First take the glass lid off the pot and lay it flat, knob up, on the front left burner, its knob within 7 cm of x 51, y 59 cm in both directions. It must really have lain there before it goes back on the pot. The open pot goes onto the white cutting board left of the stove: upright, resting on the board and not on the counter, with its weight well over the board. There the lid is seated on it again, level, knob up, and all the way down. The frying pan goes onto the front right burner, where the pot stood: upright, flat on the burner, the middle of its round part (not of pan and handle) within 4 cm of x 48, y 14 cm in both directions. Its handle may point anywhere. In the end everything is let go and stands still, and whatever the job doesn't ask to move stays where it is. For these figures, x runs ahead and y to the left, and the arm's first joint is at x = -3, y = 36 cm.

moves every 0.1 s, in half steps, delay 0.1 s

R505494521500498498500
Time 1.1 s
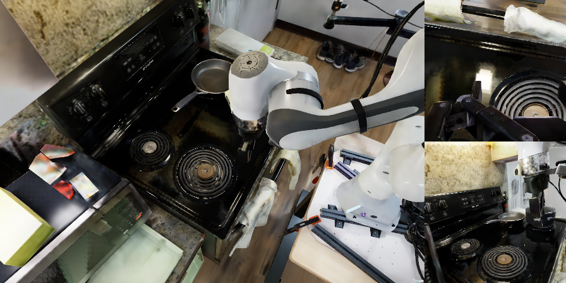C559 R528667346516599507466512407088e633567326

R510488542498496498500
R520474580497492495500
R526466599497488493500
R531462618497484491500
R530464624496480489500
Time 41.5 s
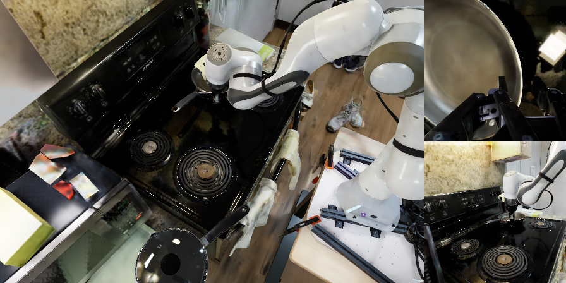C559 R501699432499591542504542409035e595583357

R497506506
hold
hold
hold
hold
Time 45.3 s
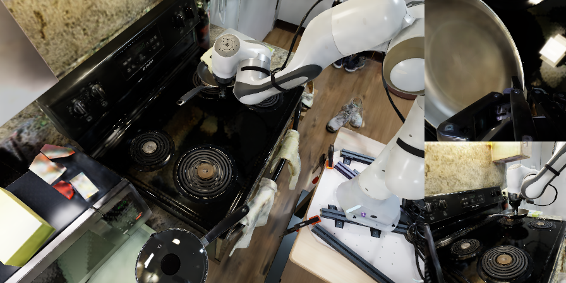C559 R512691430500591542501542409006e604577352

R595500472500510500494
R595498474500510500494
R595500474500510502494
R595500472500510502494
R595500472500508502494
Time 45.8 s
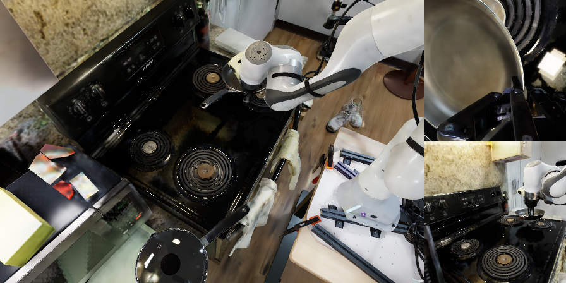C559 R534691423504591542493542410006e618570345

R582504478502506500494
R572510480502504500494
R540524488
R521528495500502502494
R504534501
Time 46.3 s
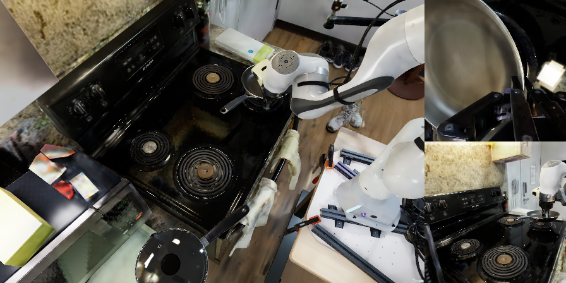C559 R552694418506590542489543410006e628568338

R499534504
R497528504
R497522504
R497510504
R498506502
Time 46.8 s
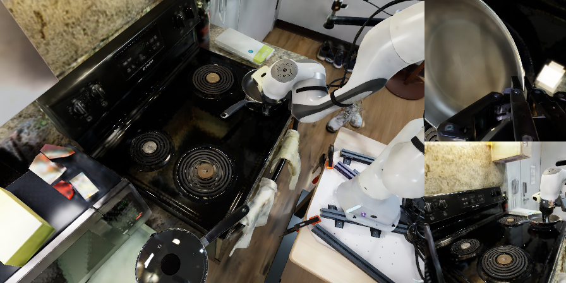C559 R552700418506590543488543410006e625568341

R500504500
R500504500
R500504500
R500504500
R500504500
R500504500
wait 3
R500502498498500500531
R500502498498500500531
R498480490500500500530
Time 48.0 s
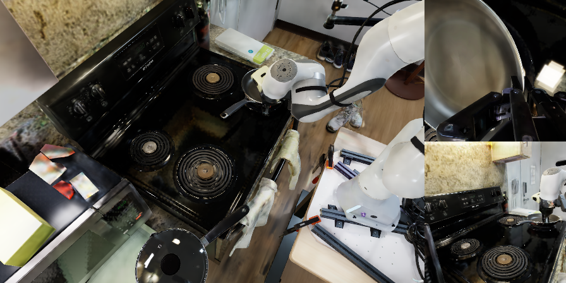C559 R552701418506591541488542410016e626568340

R497454481502500500521
R498416461500500500519
R500396447500500500510
R498388445500500500519
R502394448500500498514
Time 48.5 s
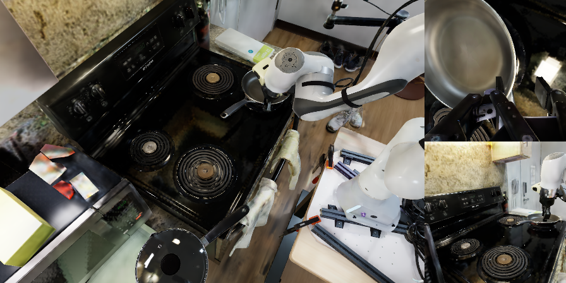C559 R550681410505590543488543411044e637567332

R500426462498500498518
R500448474498502498510
R502480488
R503492496
hold
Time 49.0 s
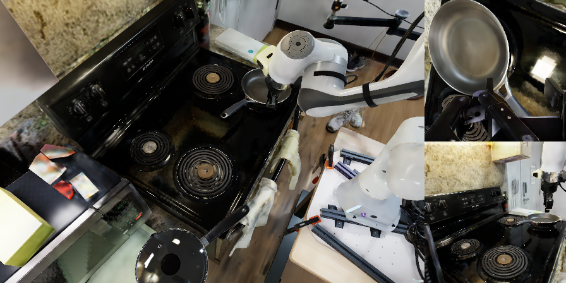C559 R549669404506591542488542410062e646568325

hold
R491498480500502500500
R480498461498506502500
R460496427496514501500
R450496414492518501500
R437496394490524500500
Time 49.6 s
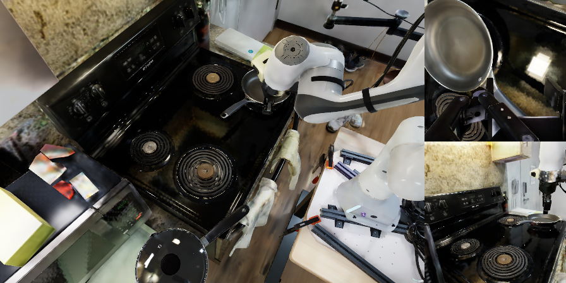C559 R544669394507592539482540410062e644568325

R434496387488528500500
R433494383488532500506
R432494385486534500506
R432496385484536502508
R433496383484538502500
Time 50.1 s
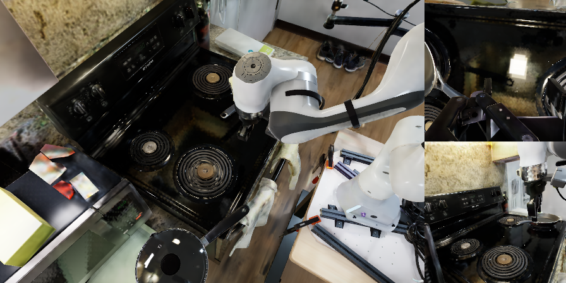C559 R527668364514596525457529414067e631567328

R433496383484540502500
R433494383484540502500
R430494384484542502500
R433494383484542502500
R431494382484540502506
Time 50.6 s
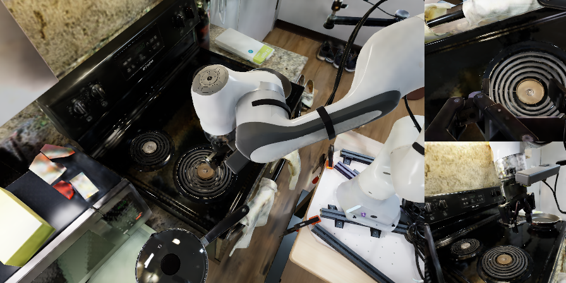C559 R510668333517598504427515433070e615570331

R431494382484540502506
R431494382484538502507
R431496382484538502500
R431496382485536504500
R430496384488534502500
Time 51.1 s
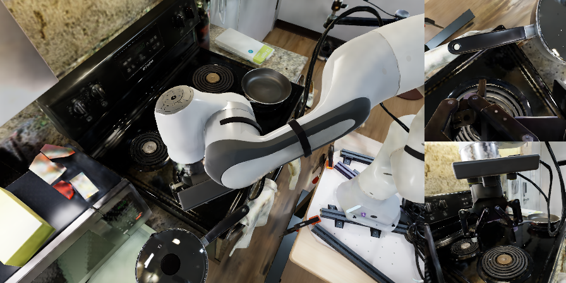C559 R492667302512598484408505461078e600576332

R431494382488532502500
R426494384488530502500
R434496397490524502505
R445496409494518501505
R461496438496512499500
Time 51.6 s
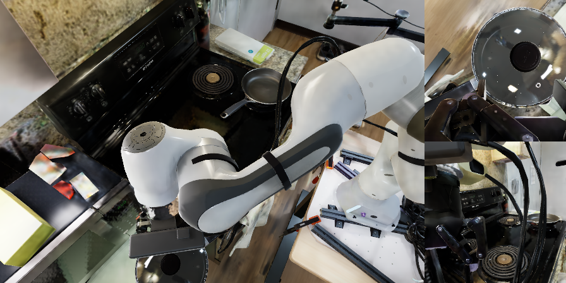C559 R475666273504596471401500486081e587584328

R470498457498508500500
R486500486
R494498497
hold
hold
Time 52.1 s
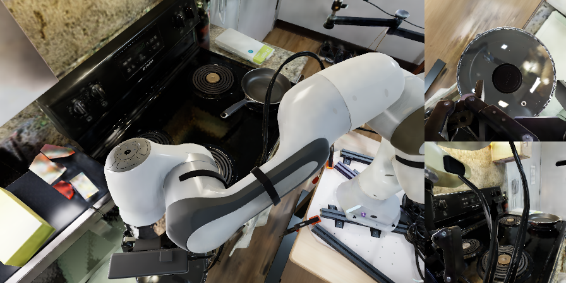C559 R470665266503595469400500491083e581588326

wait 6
R504520499502500502500
R507538497
R509570493501500508494
R509586495502500510494
R506584499501500508493
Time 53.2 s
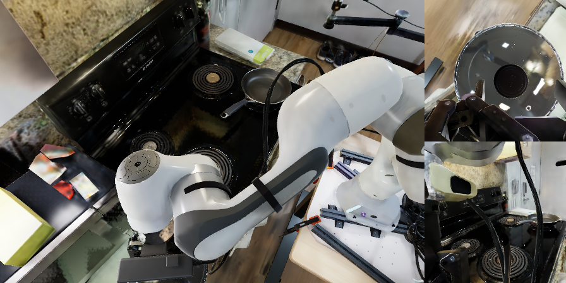C559 R471677265499596471400496491077e581588325

R502570500
R494548501
R496540499
R498520498
R500506500
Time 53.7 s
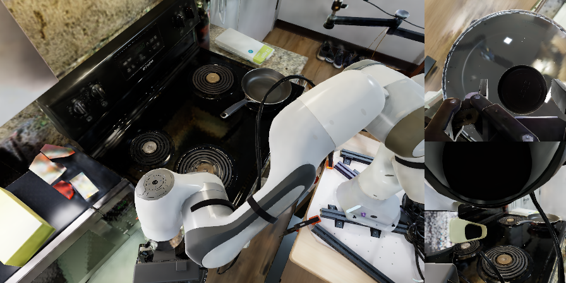C559 R471690265498596471401495491075e580590325

hold
hold
hold
hold
R500500500500500500460
R500500500500500500460
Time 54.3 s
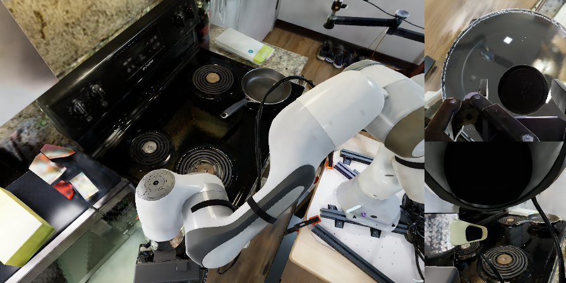C559 R471690265498596471401495491072e579590325

R500500500500500500460
R500500500500500500460
R500500500500500498460
R500500500500500498460
R500500500500500500460
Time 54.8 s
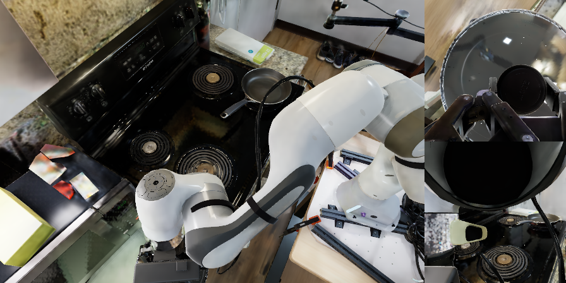C559 R471690265498596471401495491055e579590325

hold
hold
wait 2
R502480498
R502460498
R504434499
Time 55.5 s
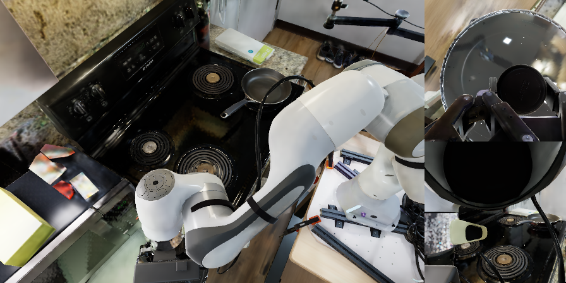C559 R471689265498596471401495491055e580590325

R502424498
R506444513
R510466530
R521484564498500498490
R528490583
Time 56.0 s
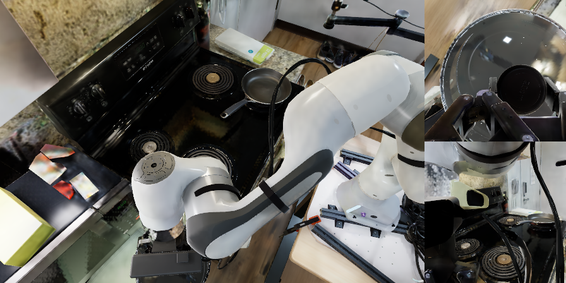C559 R474677270498596471401496491055e586585327

R535492606
R537494615498498500490
R536494623
R532492622498500498490
R528494622
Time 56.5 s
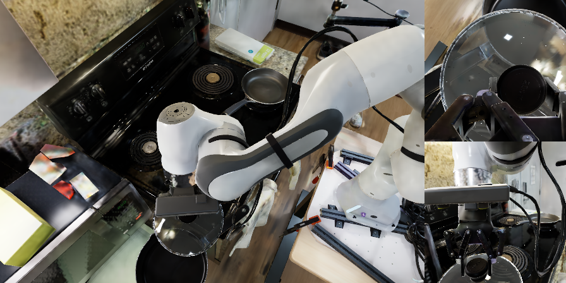C559 R482677299500596471400498490055e596578333

R527494619498500498490
R524496621
R524494621
R519494606498498500490
R516494593
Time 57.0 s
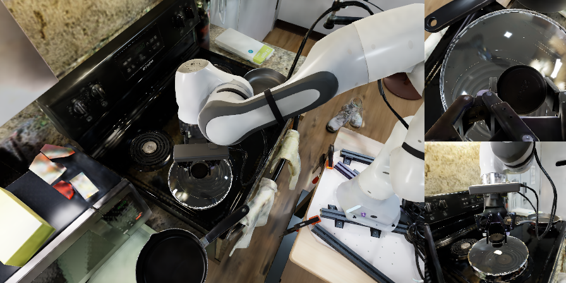C559 R490678334502595470400499491055e601575339

R509494562
R506494543
R502494516
R497492506
R496492497
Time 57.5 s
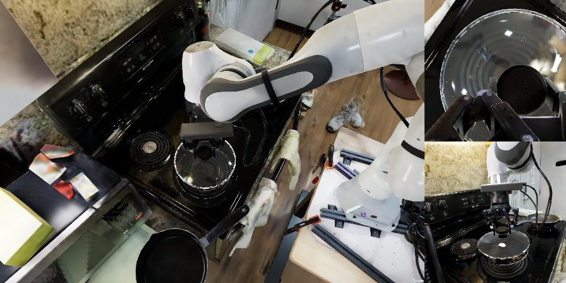C559 R492678344503595470400500490055e602575342

R496492497
R498492500
R498492500
R498494500
hold
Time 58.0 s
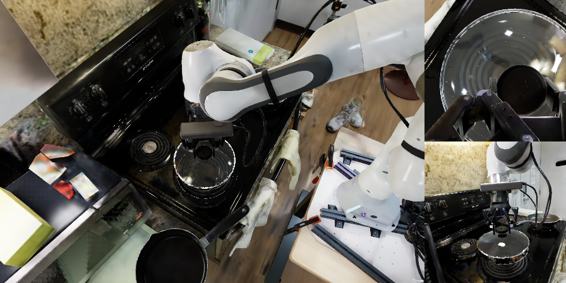C559 R492677344502595470400499490055e602575342

hold
hold
R498522502
R497546506
R495568505
R495568505
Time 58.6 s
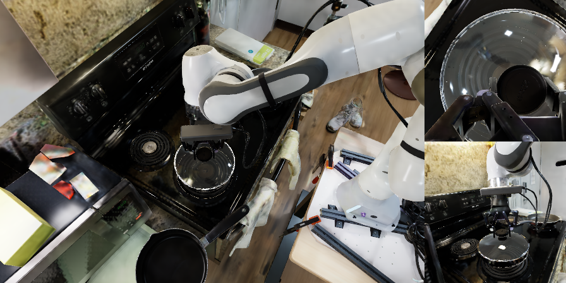C559 R491683344503595469400500490055e601576342

R498546502
R500532500
R500524500
R498524500
R498516502
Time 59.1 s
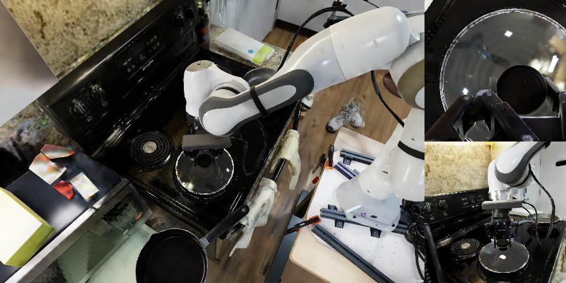C559 R491693344503595469400500490055e597578344

R498506502
hold
hold
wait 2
R500500500500500500519
R500500500500500500519
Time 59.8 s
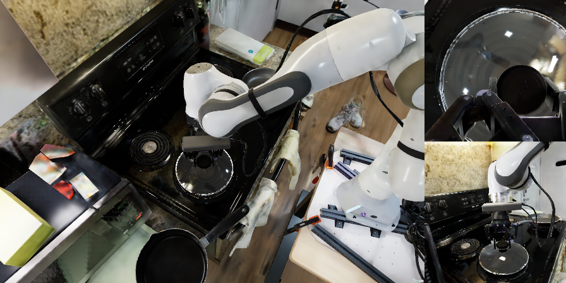C559 R491694344503595469400499490055e596579344

R500480500500500500519
R502466500500500498513
R505460497
R503466494
R503472482
